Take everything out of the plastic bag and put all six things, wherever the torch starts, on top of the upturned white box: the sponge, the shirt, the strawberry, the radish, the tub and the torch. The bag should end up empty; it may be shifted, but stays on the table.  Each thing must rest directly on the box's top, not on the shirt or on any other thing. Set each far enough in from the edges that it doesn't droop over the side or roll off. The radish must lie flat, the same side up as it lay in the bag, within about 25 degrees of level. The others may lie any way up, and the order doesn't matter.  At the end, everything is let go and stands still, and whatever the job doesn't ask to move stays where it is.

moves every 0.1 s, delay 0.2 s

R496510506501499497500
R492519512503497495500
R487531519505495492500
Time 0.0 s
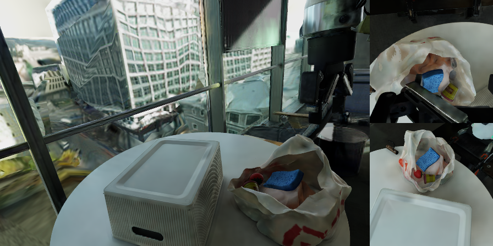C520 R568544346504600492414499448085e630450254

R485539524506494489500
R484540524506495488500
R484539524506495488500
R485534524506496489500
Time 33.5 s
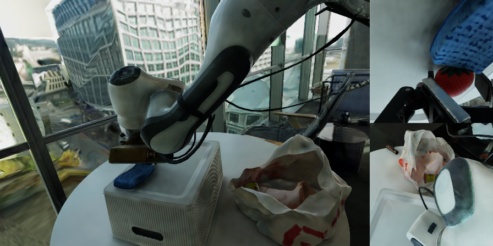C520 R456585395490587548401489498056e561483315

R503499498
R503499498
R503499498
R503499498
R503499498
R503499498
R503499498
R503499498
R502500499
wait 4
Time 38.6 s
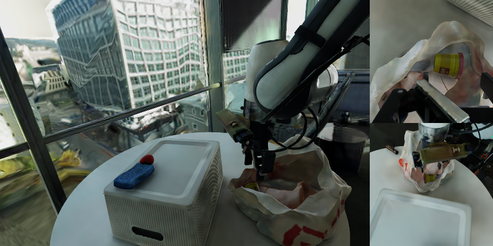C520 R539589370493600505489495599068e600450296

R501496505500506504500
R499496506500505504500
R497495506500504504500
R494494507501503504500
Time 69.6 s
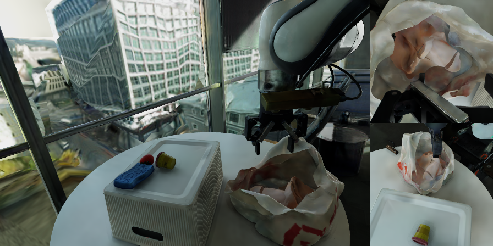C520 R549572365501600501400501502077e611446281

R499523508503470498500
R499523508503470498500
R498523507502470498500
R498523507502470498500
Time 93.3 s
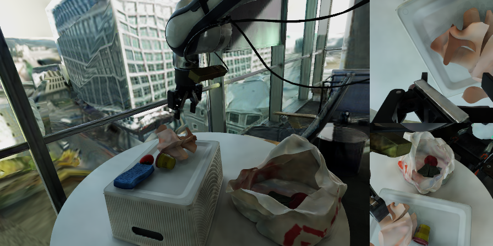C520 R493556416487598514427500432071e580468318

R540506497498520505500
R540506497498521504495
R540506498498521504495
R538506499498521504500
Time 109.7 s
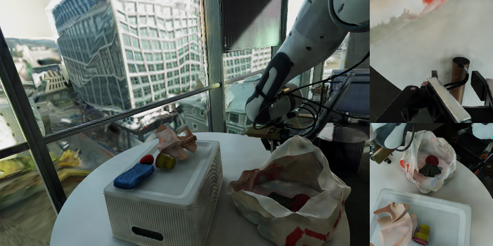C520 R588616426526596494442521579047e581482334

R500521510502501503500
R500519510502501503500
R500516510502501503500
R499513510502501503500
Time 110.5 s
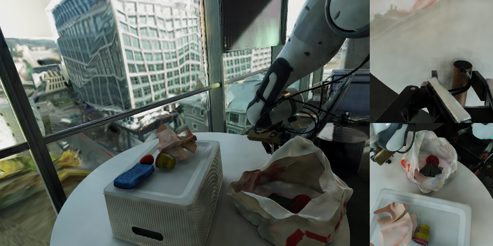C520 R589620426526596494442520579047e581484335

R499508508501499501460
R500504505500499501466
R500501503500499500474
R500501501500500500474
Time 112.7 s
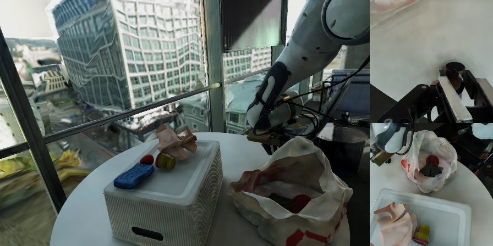C520 R588622429524597497442517579026e581486336

R498421497499486499490
R504426495499485498490
R508435491499485497490
R510454488498490497490
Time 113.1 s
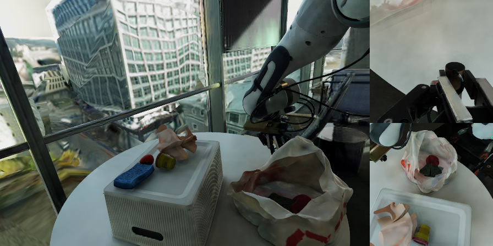C520 R583609432522598500435515574026e582480332

R510470487498494497490
R510480488498497496490
R510484490499498496490
R509484492499498496490
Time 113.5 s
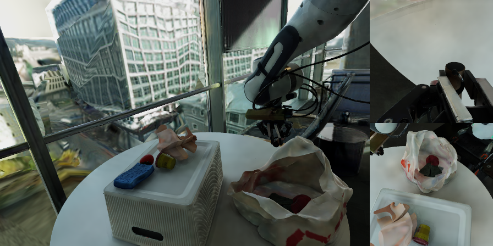C520 R583599431521598501428514568026e585474328

R508483493500499496490
R507484494
R504487495
R502493496
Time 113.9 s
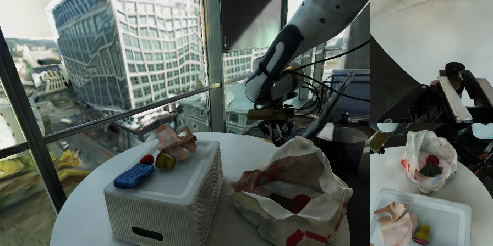C520 R585598430523597501427517566026e585473327

R501498498
hold
R500503501
R499502503
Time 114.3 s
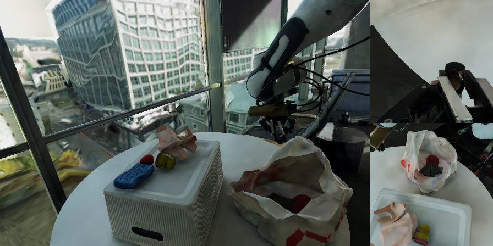C520 R586595428524597501427517566026e586470325

R499502503
R499501504
R500501504
R500501504
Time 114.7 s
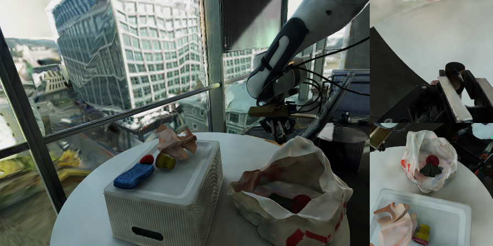C520 R585595428524597501428518567026e586470325

R500501504
R500501504
R500501504
R500501504
R500501504
R500502503
R500502502
R500502502
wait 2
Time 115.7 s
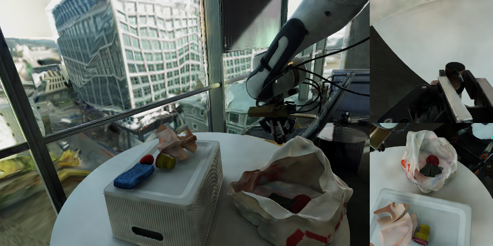C520 R585595429525597501428518567026e586471325

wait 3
R488497492500498501490
R476493485500497502490
R464490477501496503490
R456487471501496503490
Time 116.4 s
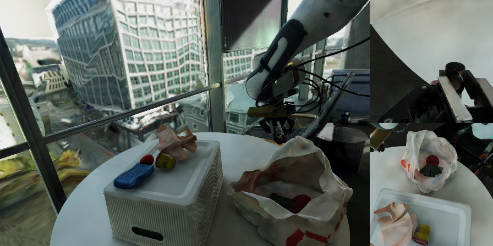C520 R585595429525597502427518566026e585471325

R455485465501496504490
R467487468500497503490
R470486467500497503490
R470486466501496503490
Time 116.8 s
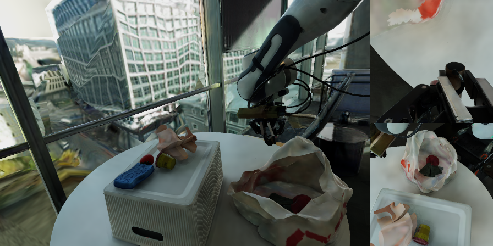C520 R572593425523597504424516564026e583469322

R465485464501496504490
R471487468500497503490
R470486466500497503490
R469486466500496503490
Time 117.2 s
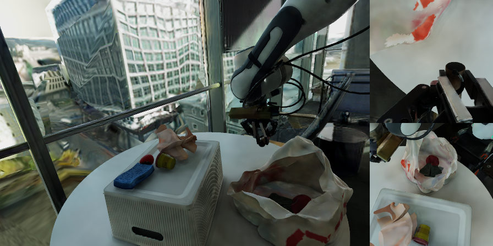C520 R563591419521597506422514561026e582466317

R465485463501496503490
R473487468500497503490
R472487467500497503490
R471487467500497503490
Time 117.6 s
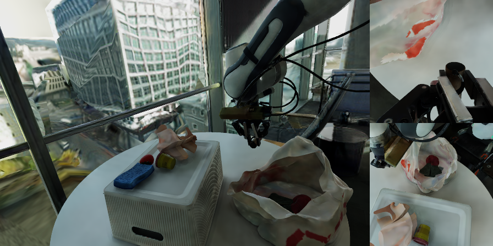C520 R553588413520598507420512558026e582464313

R466486464501496503490
R473488469501497503490
R472487467501497503490
R471487467501496503490
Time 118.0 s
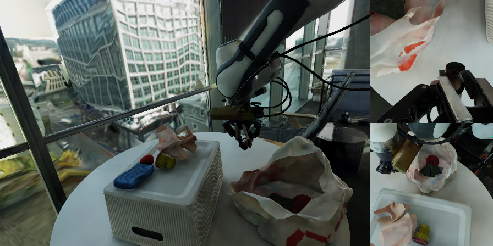C520 R543585407517598509418509556026e582462310

R467485465501496503490
R475488470500497502490
R474487469500497502490
R473487468500496502490
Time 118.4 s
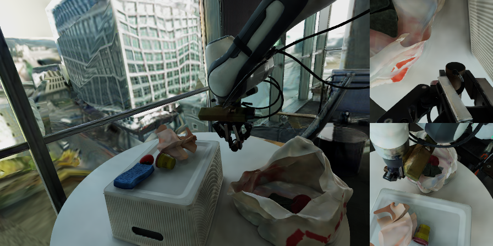C520 R532583401515598511415507553026e582460307

R469485465500496502490
R476487470500497502490
R475487470500497502490
R473486469500497502490
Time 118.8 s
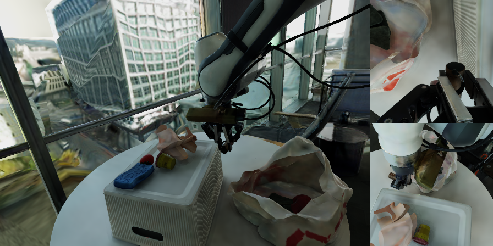C520 R522580395512598513413504550026e581460304

R468485467500496502490
R475486472500497501490
R474486473500497501490
R472486473500497501490
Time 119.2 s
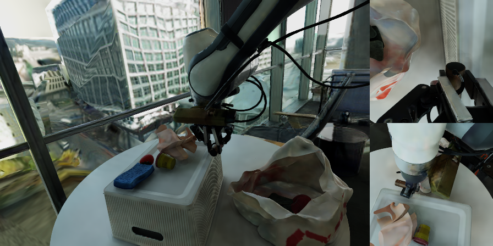C520 R513578388510599514412502547026e580459301

R469485471500496501490
R475487474
R480497477500497500490
R486506481
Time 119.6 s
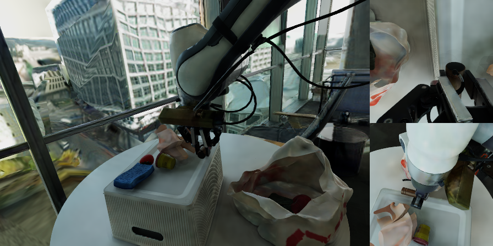C520 R503575382506599516410499543026e579459299

R489512484500498499490
R490515487500498500490
R492512491
R495512493
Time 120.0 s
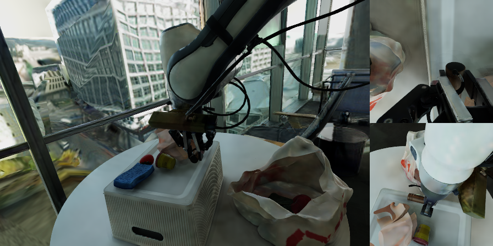C520 R498576378506599516409499541026e578459298

R497511495
R498511495
R499511494
R499511494
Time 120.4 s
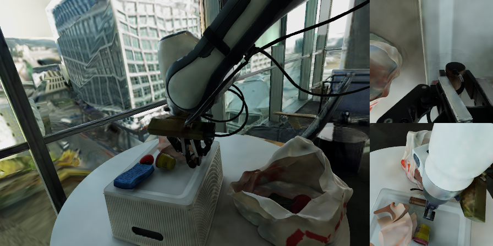C520 R497580377505599516409498540026e576460299

R499511494
R499510494500499501490
R500507493500499501514
R500505493500499500514
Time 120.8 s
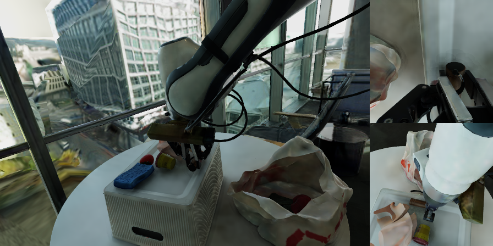C520 R496583378506598517408498540026e574461300

R501503492500499500514
R501502492499499500508
R501502492
R501502492
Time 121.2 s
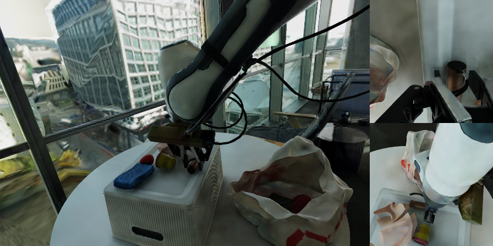C520 R496584378505598517408498540040e574462300

R502502493
R502501495
R502499497
R502498499
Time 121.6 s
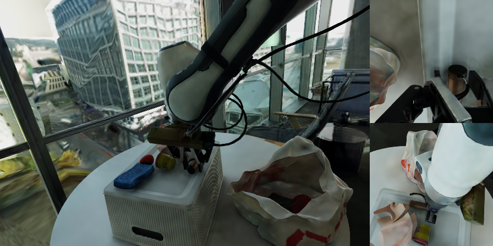C520 R496584376505598517408499539040e574462300

R502497499
R502497499
R502498499
R501498499
hold
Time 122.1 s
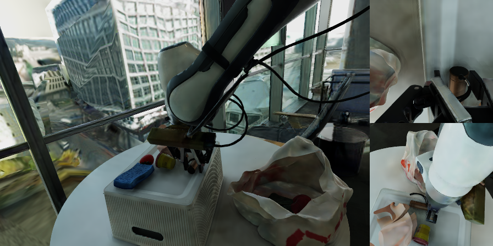C520 R496585376505599516408499539040e574462300

hold
hold
hold
hold
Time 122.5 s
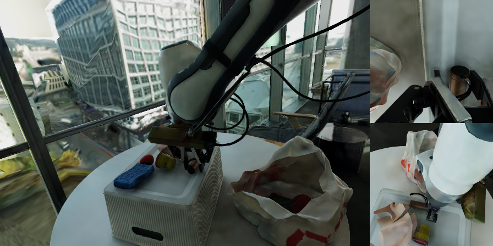C520 R496584376505599516408498539040e575461299

R499487498
R498473496
R509465493500505500500
R522461490500509499500
R537473489499516499507
R548487489499521499507
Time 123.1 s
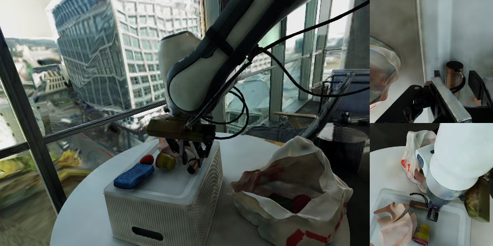C520 R496578375503599517409496541040e578459298

R542497491499517498505
R544503492499518498500
R545504492499520499500
R535502494499517499500
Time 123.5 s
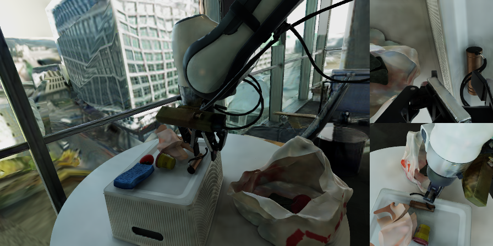C520 R506574373505599515417496556047e585454295

R538501495500518500508
R541501495500521500508
R534500497500517500507
R537501497500518500500
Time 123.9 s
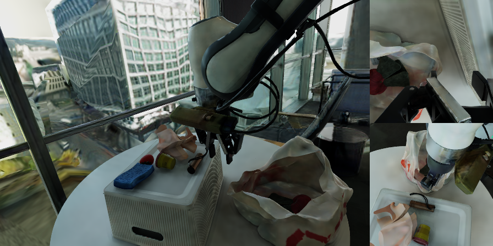C520 R517575371509599512428498570052e591452294

R540501497500520501500
R532500498501517501500
R536500498501518501509
R539500497501521501509
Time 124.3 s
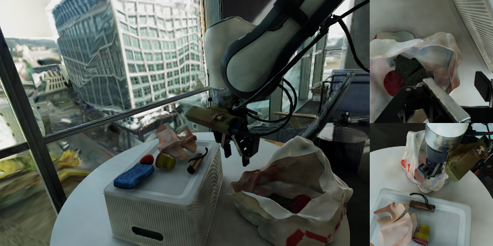C520 R528577369511599509442499582055e596450292

R531500498501517501507
R535500499501518501500
R539500498501520502500
R531500499501517502500
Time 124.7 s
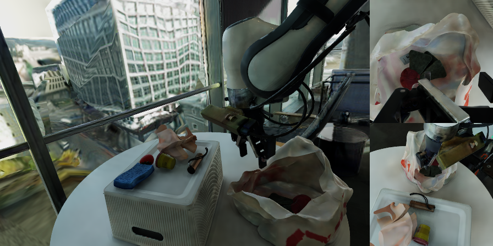C520 R539578368512599507458499591064e602449291

R535500499500518502508
R538500498500521502508
R531499500501517501506
R534502500501519501504
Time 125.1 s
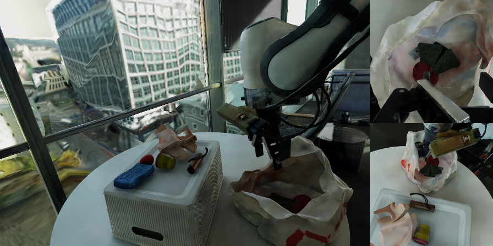C520 R549579366512599504475500597069e607448289

R536505499501521501500
R529505500501517501500
R525511501501517502508
R519515502501516502508
